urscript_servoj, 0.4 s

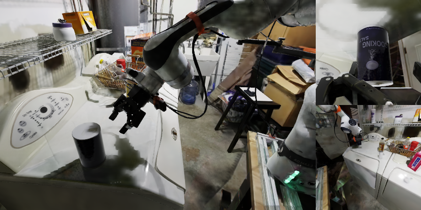R joints -2 19 24 -115 65 155 -98, 642 301 117, 33 65 -69, -88 47 2, 84. Camera 345 625 468, 34 -79 -52, -90 -43 5
servoj([-0.0265, 0.3387, 0.4172, -2.0035, 1.1351, 2.7042, -1.7059])
rq_move(0)

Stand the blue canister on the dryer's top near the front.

servoj([-0.0536, 0.3806, 0.4394, -1.9593, 1.1885, 2.6970, -1.7831])
